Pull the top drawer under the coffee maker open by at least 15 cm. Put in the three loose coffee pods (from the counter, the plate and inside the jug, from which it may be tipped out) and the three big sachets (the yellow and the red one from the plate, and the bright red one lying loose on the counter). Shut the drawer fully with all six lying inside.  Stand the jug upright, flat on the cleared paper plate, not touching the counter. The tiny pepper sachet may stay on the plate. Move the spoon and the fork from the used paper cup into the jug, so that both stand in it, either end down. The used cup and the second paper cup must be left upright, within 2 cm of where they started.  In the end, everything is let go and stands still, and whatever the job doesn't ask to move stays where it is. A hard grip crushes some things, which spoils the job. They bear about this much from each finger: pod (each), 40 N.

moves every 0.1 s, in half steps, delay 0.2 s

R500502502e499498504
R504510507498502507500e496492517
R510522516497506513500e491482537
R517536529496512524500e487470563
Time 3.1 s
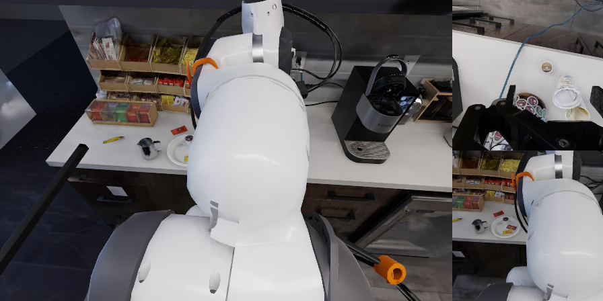C547 R538616389522597511403522496088e503554263

R532548546494518534500e484460593
R548556560496522542500e489452622
R568566576497526548500e502450650
R589576585501532553500e522452670
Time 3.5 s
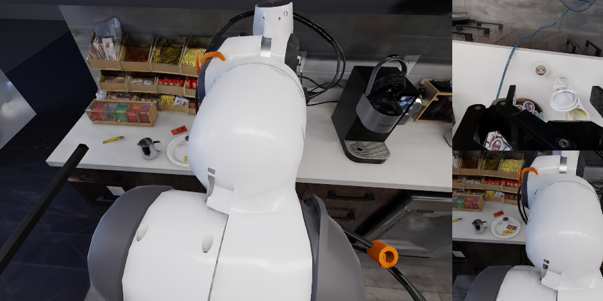C547 R539622391512599508401511502088e502552269

R613586591506538556500e545460682
R640596591513546559500e574472690
R668608586518552557500e602490687
R696620575524560556500e630508676
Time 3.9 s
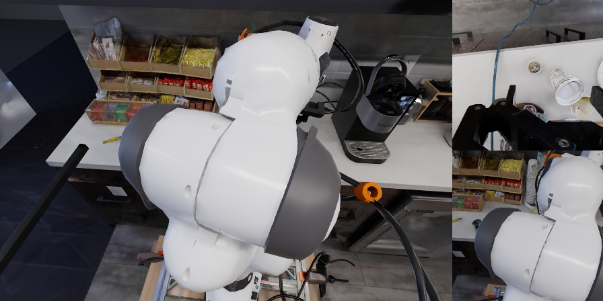C547 R550634399486599509403485520088e504546289

R722632556529566550500e655528659
R744644530532572546500e674548636
R684604518522550530500e633544595
R691612498523554527500e642556572
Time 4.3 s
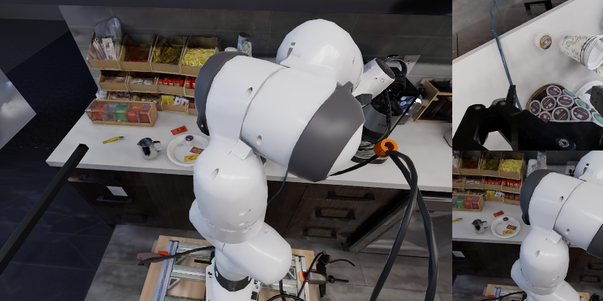C547 R576652407465589529423455545088e519546311

R703620478529562524500e652570547
R728642447532574521500e666586529
R675612450524554515500e629572515
R673624426522556513500e632582500
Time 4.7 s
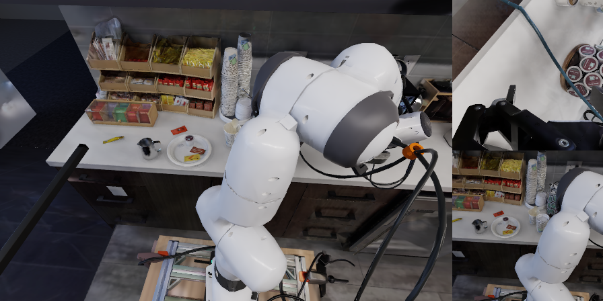C547 R605670403465579550448439560088e539553322

R668628415521560511500e626590485
R675640393521568509500e626598469
R665650368518568508500e623604455
R642646366516562504500e611602448
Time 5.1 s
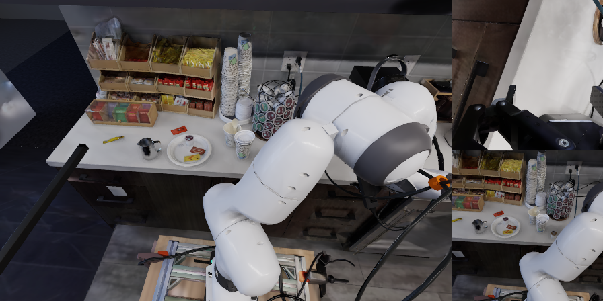C547 R630690388478571567475430566088e558564322

R615626381513554503500e588592449
R587596412508542500500e564574459
R564560449506528499500e541550473
R545528483503516497500e521530486
